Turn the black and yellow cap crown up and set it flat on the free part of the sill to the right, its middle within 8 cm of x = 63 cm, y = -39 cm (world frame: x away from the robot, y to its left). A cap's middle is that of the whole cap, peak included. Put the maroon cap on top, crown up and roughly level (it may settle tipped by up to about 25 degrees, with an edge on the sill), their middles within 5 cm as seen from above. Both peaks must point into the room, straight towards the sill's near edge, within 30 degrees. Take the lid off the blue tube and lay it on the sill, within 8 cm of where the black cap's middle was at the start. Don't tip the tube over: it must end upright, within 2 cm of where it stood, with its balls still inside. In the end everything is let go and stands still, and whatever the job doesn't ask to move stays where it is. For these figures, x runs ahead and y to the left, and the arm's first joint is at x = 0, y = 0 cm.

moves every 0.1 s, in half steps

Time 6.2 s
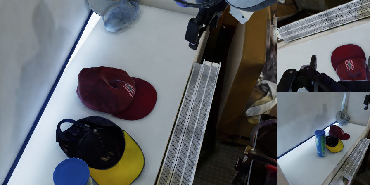C550 R537631404502599513439512422088e625539318

R489524485492502510500
R476548469485504520500
R473554465482504523500
R468564461481502527500
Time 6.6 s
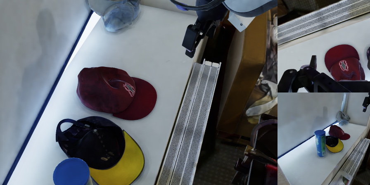C550 R535637400495600506436502423088e625539318

R463568457479502530500
R464560462483502527500
R464564462482502529500
R461568458479504530500
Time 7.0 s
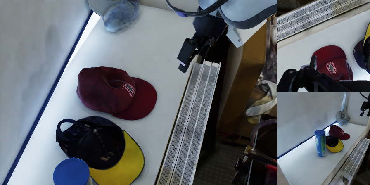C550 R530646393481598496435484425088e625539320

R465560464483502527500
R465564462483502527500
R462568461482504529500
R464560466483504527500
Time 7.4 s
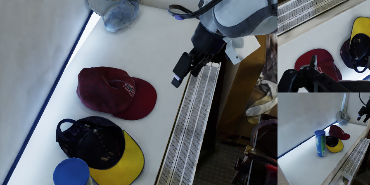C550 R525656386466593485437466430088e623539323

R464566466483504527500
R462568465483504527500
R467562470486504524500
R467568470486504524500
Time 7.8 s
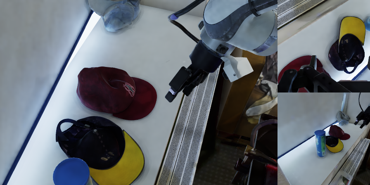C550 R520665379453585475442449437088e617539328

R465572469485504526500
R467566474488504523500
R465572473488502519500
R460572471488500519500
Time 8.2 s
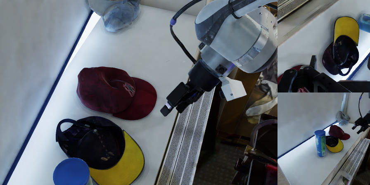C550 R516675373442576471447437443088e607541331

R454570471488500519500
R460556486492500514500
R460550493496500509500
R460542497
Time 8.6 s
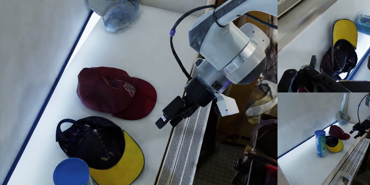C550 R512683369436570468451431447088e595543333

R458538496
R462534493
R465530495
R469526496
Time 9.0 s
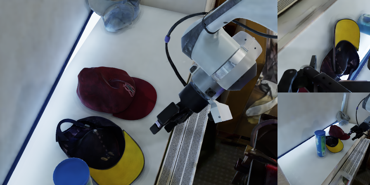C550 R509687368436570468451431447088e589546334

R473522498
R475520498
R475518497
R475518497499498502500
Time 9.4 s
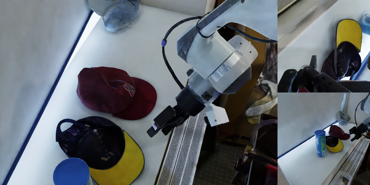C550 R507690367436570468451431447088e585547334

R479514498
R483510500
R484506502
R485502500
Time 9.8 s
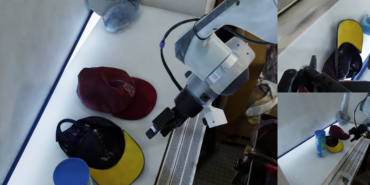C550 R506691367436570467451430448088e583548334

R485502500
R487502501
R489502500
R493504501
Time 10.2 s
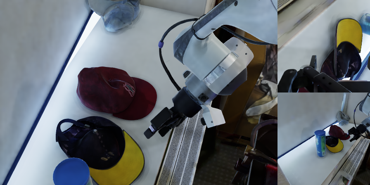C550 R505691367436569467452430447088e583548334

R496502500
hold
hold
hold
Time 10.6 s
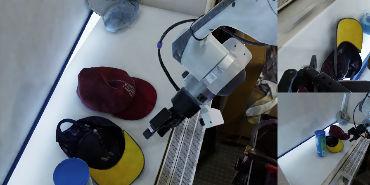C550 R504692367436569467452430447088e582549334

hold
R497504497499500502460
R492510493499500502460
R483520489499500502460
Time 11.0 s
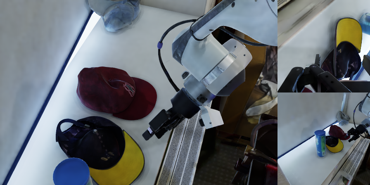C550 R503692366435568467452429447070e581549334

R477530487500500500460
R470538484501500498470
R467542485501500498480
R467542485501498498491
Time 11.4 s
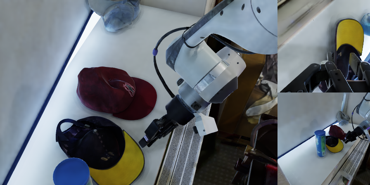C550 R499696364435568467453429448034e576552334

R477532493
R482526497
R484520498
R486518499
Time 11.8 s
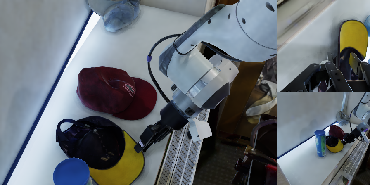C550 R496700362435568466453429447035e572554334

R486516497
R487516495
R487516495
R487516495
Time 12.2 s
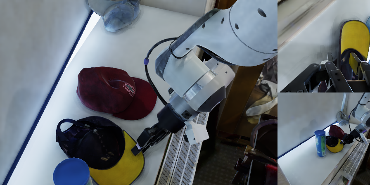C550 R494702361435568466453429447035e570556334

R490512498
R496508500
R497504501
hold
